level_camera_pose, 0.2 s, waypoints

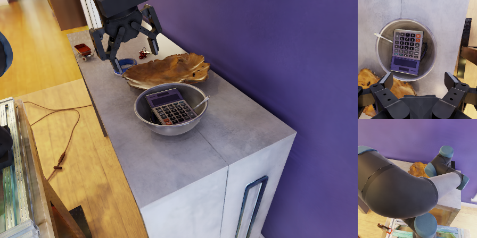R -107 232 491, 15 99 8, -82 17 -54, 85. Camera 440, -4 64 77, 100 6 0
R473558373515599508418517446085

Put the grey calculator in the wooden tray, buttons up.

R481575375522597511413525457085
